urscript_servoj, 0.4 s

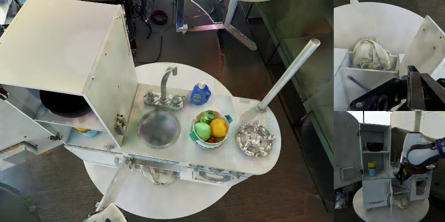R joints 1 -19 20 -131 -3 130 27, 497 172 401, 33 -3 -94, 9 100 0, 0. Camera 479 -10 1210, 45 0 -89, 0 -100 0
servoj([0.0088, -0.3346, 0.3498, -2.2921, -0.0530, 2.2658, 0.4699])
rq_move(254)

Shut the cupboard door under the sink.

servoj([-0.0102, -0.1256, 0.4334, -2.0800, -0.1681, 2.2471, 0.6345])
